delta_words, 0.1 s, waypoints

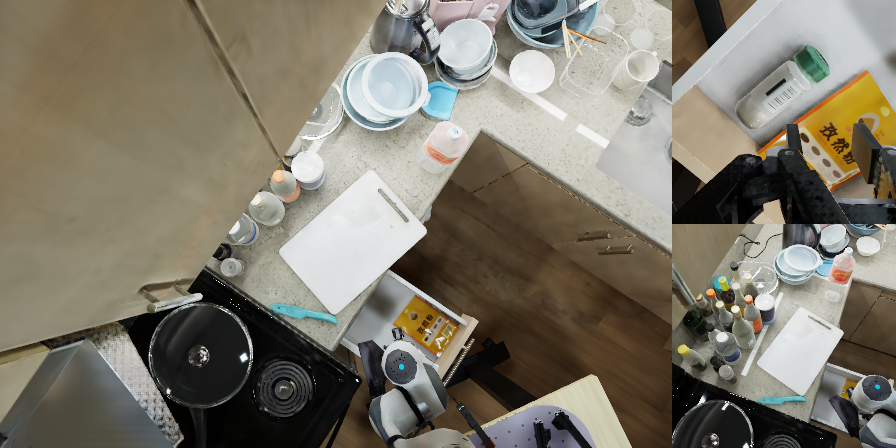R 188 1411 -242, 15 99 -7, -24 11 97, 38. Camera 1436, 0 100 8, 100 0 0

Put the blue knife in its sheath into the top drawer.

R left 50 up 38 away 30 ccw 46 tipleft 7 close 2
